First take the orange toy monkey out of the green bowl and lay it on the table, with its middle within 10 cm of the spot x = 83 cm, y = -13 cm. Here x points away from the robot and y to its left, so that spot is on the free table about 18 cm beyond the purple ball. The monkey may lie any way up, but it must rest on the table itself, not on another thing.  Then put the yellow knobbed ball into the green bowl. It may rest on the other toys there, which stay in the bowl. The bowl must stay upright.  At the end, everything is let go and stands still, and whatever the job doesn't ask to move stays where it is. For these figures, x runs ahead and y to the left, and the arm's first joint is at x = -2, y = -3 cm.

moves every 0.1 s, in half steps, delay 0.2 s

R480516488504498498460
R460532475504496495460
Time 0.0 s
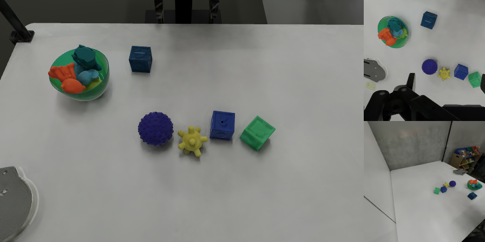C563 R498524379481595475596523518087e509441514

R441548463506492495461
R426558453508490494470
R419562447509490495480
R433546453508492498490
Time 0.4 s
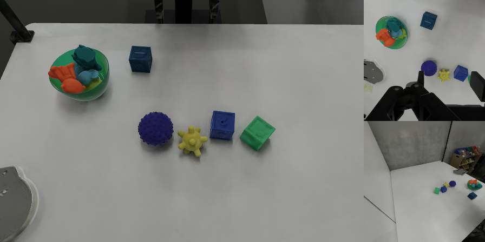C563 R494528377484596476596520520060e508439509

R434542451508492498500
R432542447508490498500
R426548444509490495500
R437540452507492496500
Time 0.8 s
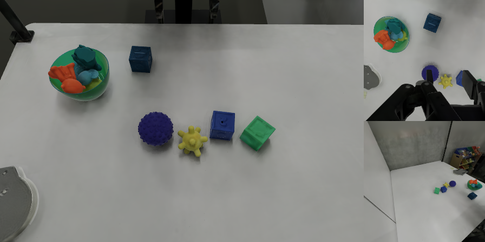C563 R486536372488597480596517524045e506435498

R439544451507492496500
R441546447506492495500
R435552444507490492500
R445544450506492495500
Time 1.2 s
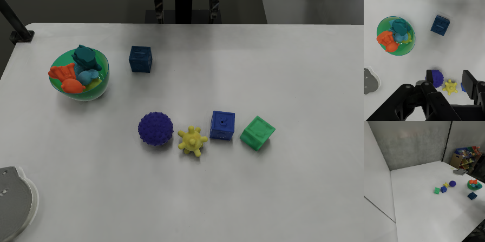C563 R476543367490598483595514528045e504433486

R441546447506492495500
R442550444506492495500
R436556441508490494500
R444546448506492495500
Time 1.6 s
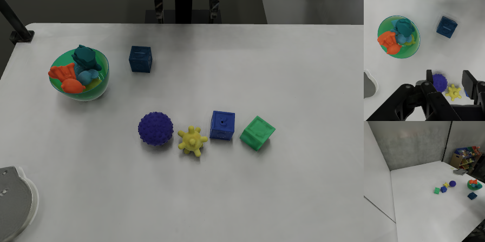C563 R469550363494599486594510532045e502433473

R440550445507492496500
R439554443507490496500
R434558442506490495500
R441548451505492497500
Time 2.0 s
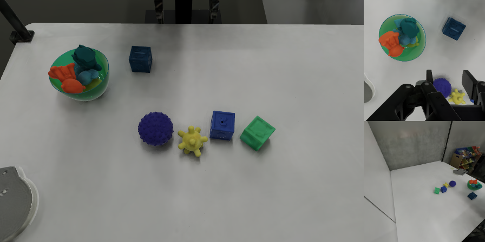C563 R461557358498599490593505535045e501434460

R437552452507492496500
R435556452506492495500
R431562450508490494500
R442552458508492494500
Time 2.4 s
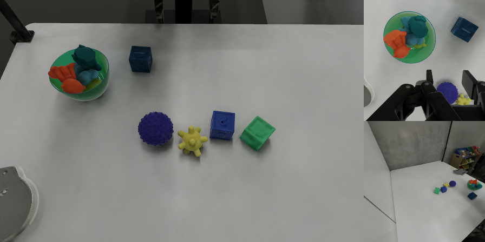C563 R455564353500600492592503538045e500438448

R446556456508492494500
R447560453509490491500
R442566449508490489500
R452554455507492492500
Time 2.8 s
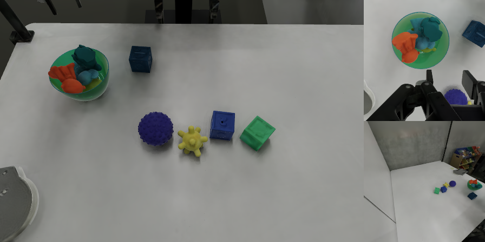C563 R446574348502600496591500542045e497444435

R450560456507492492500
R454566454506492490500
R453570452508490489500
R457560457506492490500
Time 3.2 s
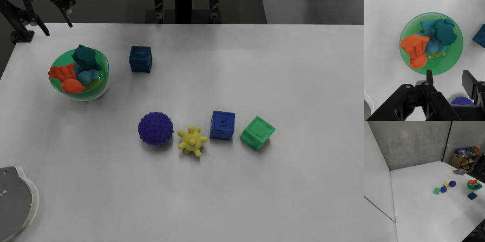C563 R439582344505600501589496545045e492452426

R465558462504494491500
R474552466503494492500
R483546471503494492500
R487540475501496493500
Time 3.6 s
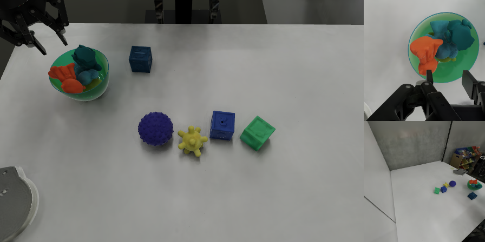C563 R433592341507600505588491548045e488461418

R488532477501496493500
R490526480501496493500
R490520480501498493500
R491518482499498494500
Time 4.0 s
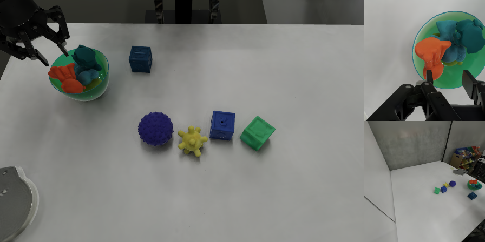C563 R432598340508599507586490549045e485466414

R491518482499498494500
R494518483499498494500
R494514485499498494500
R496508484499498494500
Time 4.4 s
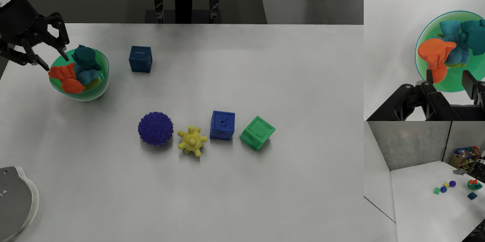C563 R431601339509599508586489550045e484469413

R497502486499498494500
R497500486499498494500
R498498488497500495500
R498500488497500495500
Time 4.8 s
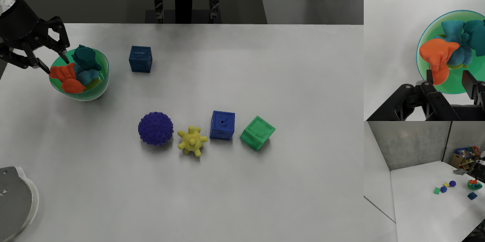C563 R430602339509599508586488550045e484470412

R498500492
R497500495
hold
hold
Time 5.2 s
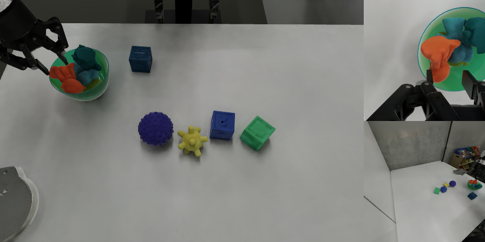C563 R430602337511599507585487550045e483471412

hold
hold
R504522503500498500500
R505542504
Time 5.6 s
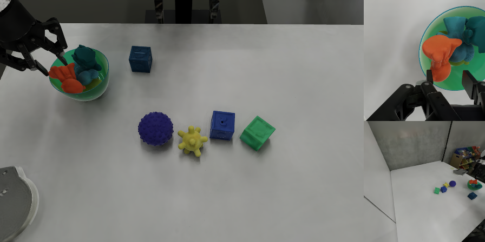C563 R430602337512599507585486550045e482472412

R505540504
R501546502
R496544497
R495540496
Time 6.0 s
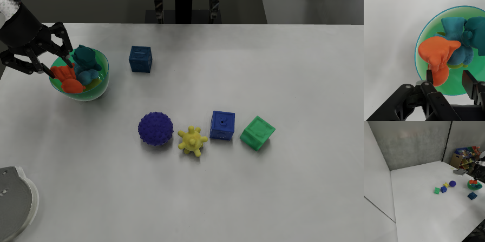C563 R431607338513599509585485551045e482473411

R495536496
R496532497
R496528497
R497526499
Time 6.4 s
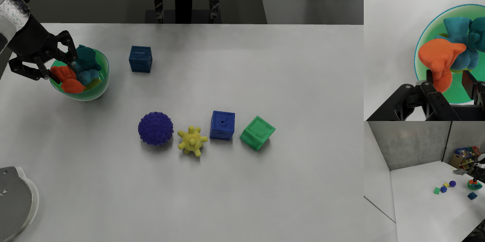C563 R432612338513599509585485551045e481476409

R498528501
R498528501
R497522499
R496516497
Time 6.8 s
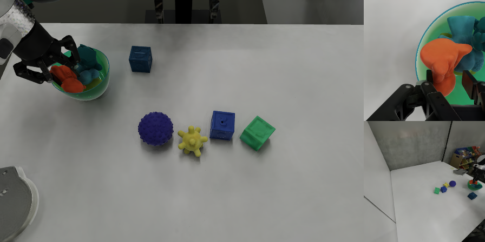C563 R432615338513599509585485551045e480478408

R495508496
R495504496
R494504496
R494504496
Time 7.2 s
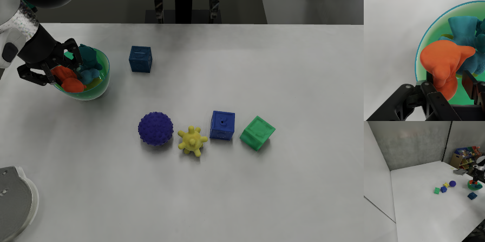C563 R432617339513599509585485551045e480479408

R494502496
hold
hold
hold
hold
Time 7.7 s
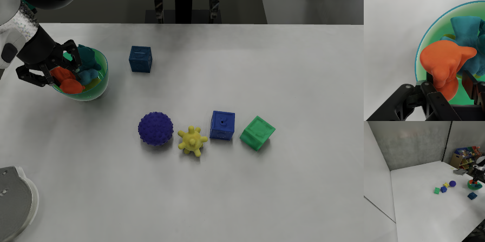C563 R432618338512599507585486551045e480480408

hold
R502500504
R502500504
R502500504
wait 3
R503498501500498500460
R502496499500498500460
R503496501500498500460
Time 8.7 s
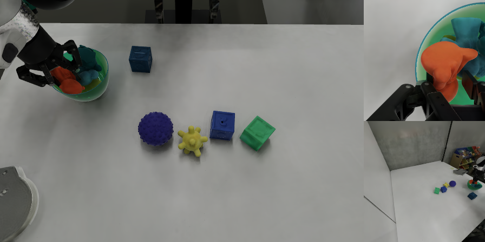C563 R432618338511599507585486551043e480480408

R501496502502500499463
R501496502502500499463
R501496502502500499464
R501486502
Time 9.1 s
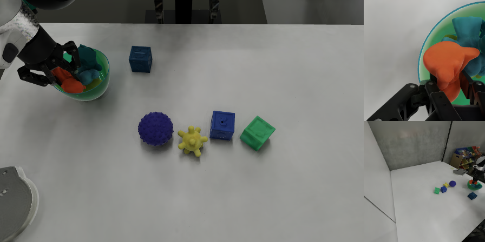C563 R432618338511599507585487552036e480480408

R501476502
R501450502
R504426503
R508412498
R513406495
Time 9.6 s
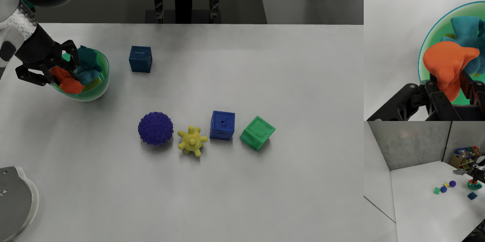C563 R432615337511599506585487552036e480478409

R513430503
R509458509505502502490
R506484515506502504490
R503496519508502503490
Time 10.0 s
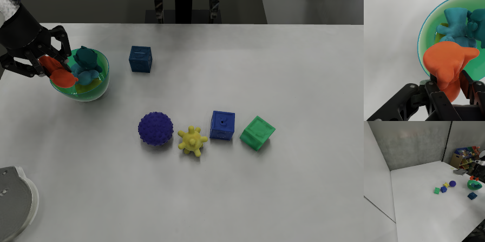C563 R433604334513599505584487553036e481473411

R500500518508502503490
R498498514506502504490
R498496510506502504490
R498494505
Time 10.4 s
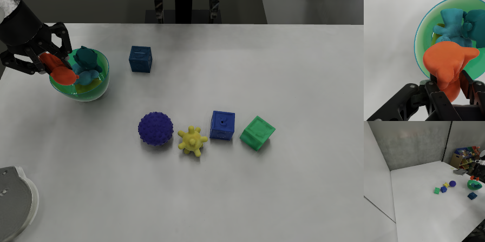C563 R433603335513599505584486553036e482471412

R499494503
R500494500
hold
hold
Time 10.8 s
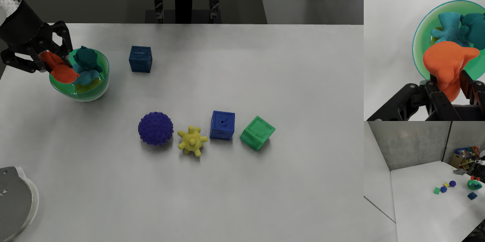C563 R433603336512599508584486552036e483471412

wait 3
R516504478493498504490
R530504458488494506490
R547506433481492507490
R558510421478490509490
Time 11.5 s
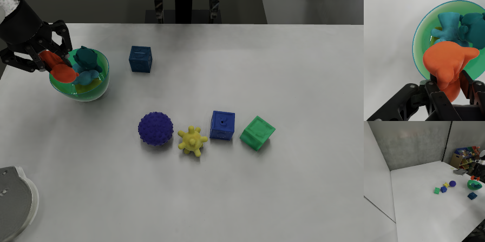C563 R434602335511599508584487552036e483471412

R562510419476490510490
R560512420476490510490
R557514419476490510490
R554516421476490510490
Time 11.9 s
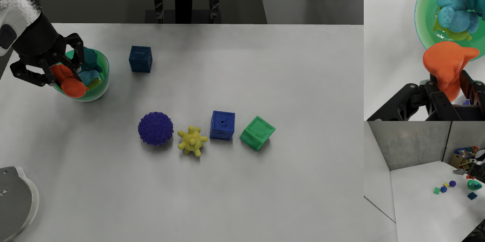C563 R441602326507600500582494557036e487471410

R552518417476490510490
R551524415474490511490
R549526416474492511490
R548530414476492510490
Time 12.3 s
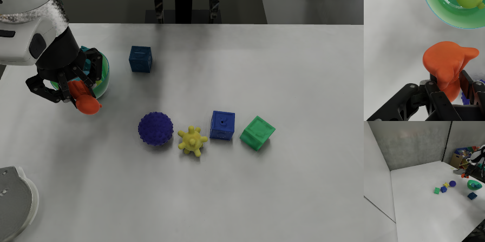C563 R452602313501599489577506563036e491472409

R550530414476490510490
R548530410476490510490
R545530405474490511490
R545532400474490511490
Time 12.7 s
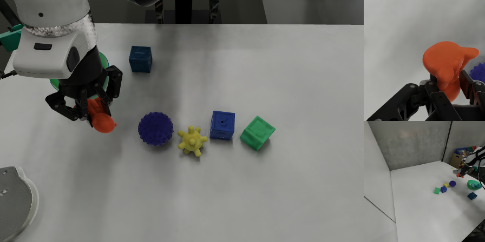C563 R461604303497598478573517566036e495475406

R544534401474490511490
R544538401474490511490
R545540400474490511490
R544540401474490511490
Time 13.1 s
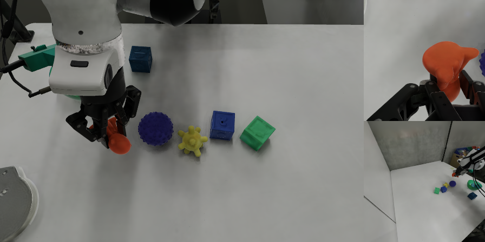C563 R468606293495595469569526568036e498479403

R545544400472490512490
R544548398471490510490
R542552402471490510490
R534562413473492509490
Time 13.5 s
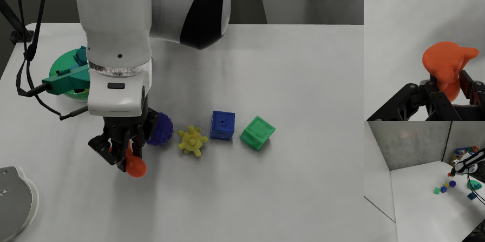C563 R478609281492590458562538569036e503488399

R524566425476492510490
R514564436478494509490
R507558444480496508490
R502548452481496507490
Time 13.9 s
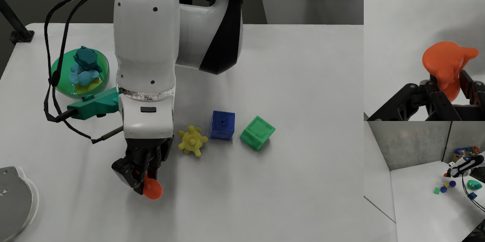C563 R485616272490585449557547568036e506500396

R499536458485498506490
R496530466488500504490
R493528472490500503490
R491528478490500503490
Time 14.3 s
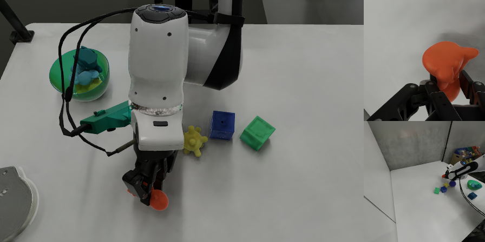C563 R487622268490583445554551567036e506509395

R491530482492500502490
R490532485492502502490
R488530486492502502490
R488524486492502502490
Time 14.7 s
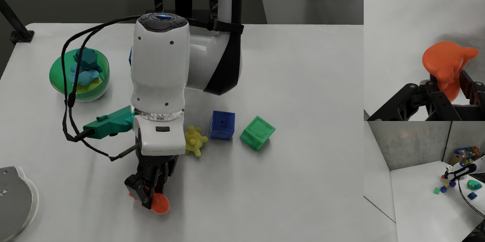C563 R487624267490582444553552567036e507512395

R490518485492500502490
R490514485492500502490
R490512485492502502490
R488512486492502502490
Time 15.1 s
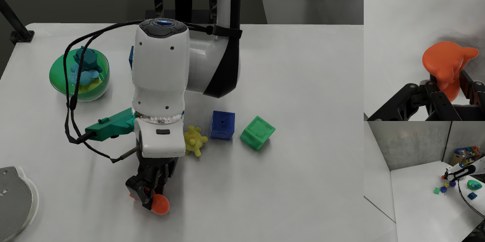C563 R487626267490582444553552567036e506515395

R489512488492502502490
R490512489494500501490
R494510492
R495504494
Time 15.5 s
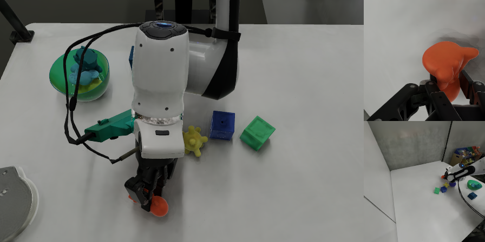C563 R487627266489581443553553566036e506516395

R497498495
R499494498
R502496499
R504498503
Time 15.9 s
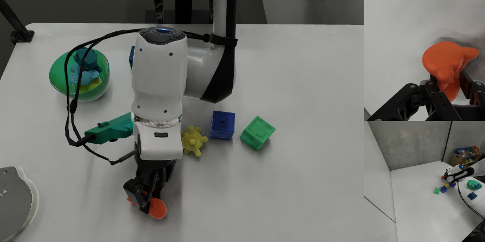C563 R486628265489580441553555564036e506519395

R505500504
R505500504
R503500505
R500500504
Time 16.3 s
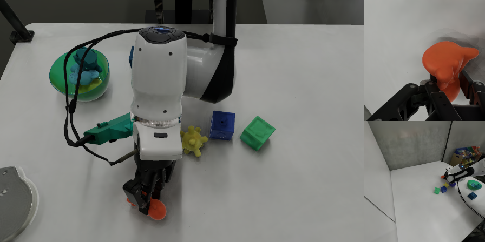C563 R486628264489580441553555564036e506519395

R500500504
R500500504
R500498504
R502498504
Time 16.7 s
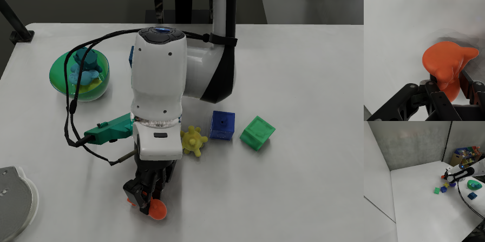C563 R486628264489580441553555564036e506519395

R500498504502500499540
R500498504502500499540
R500498504502500499540
R500498504503500501540
R502482512501500502534
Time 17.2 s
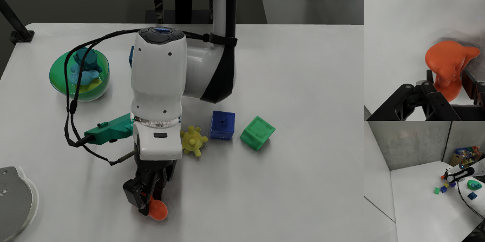C563 R486628264489580441554555564049e505519395

R503468519501500502525
R511442535507494501516
R518422549514488502507
R531426565524480503500
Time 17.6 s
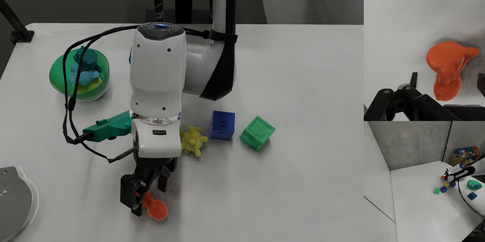C563 R486626266489580441554554564084e505515395

R539438579533474503500
R544458590540470504500
R547472595542468503500
R547482595540468504500
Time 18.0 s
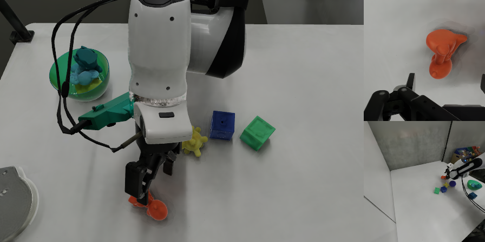C563 R490616272493586449546548575087e505500396

R547488591540468504500
R545494587540468504500
R545498583538468503500
R529498557526478502500
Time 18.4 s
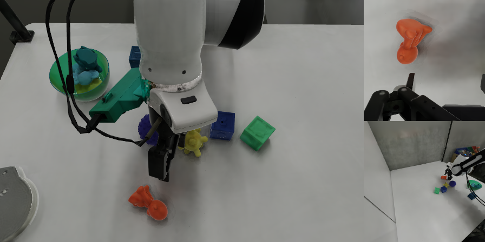C563 R498614283498594465533533588087e505489399

R526502550523480502500
R521504545521480502500
R522506543521480502500
R515504528515486503500
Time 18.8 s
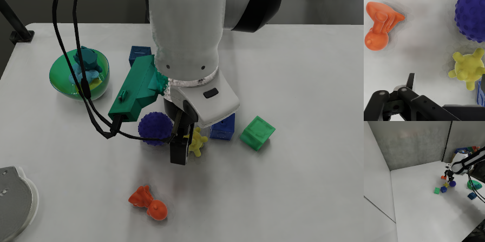C563 R505614294501598483519517597087e506483401

R511508521513490503500
R506512517513490503500
R506514512512492501500
R506514508510492502500
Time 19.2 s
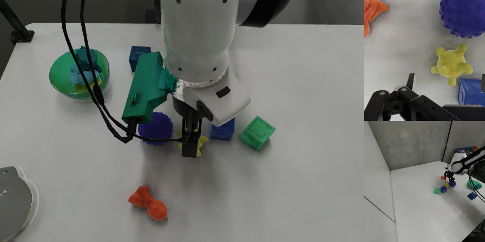C563 R508614299501600491512509599087e507482401

R505514502508492503500
R505514497508492503500
R506516495507494501500
R504516491505496502500
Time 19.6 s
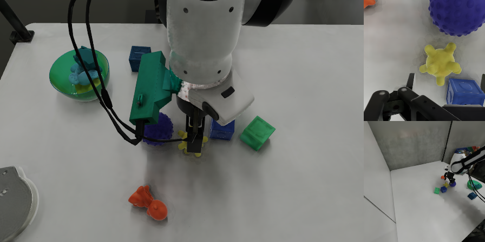C563 R510616304501600497507503600087e507482401

R502514486
R498514483
R498514479
R496514479
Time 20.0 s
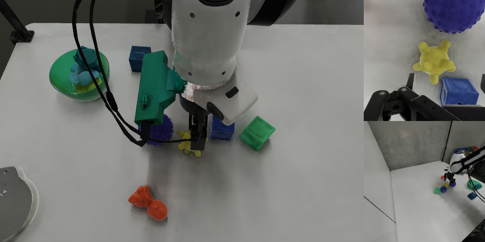C563 R511616306500600500505500600087e507482401

R496514479
R496514479
R497512477
R496508479
R496504484
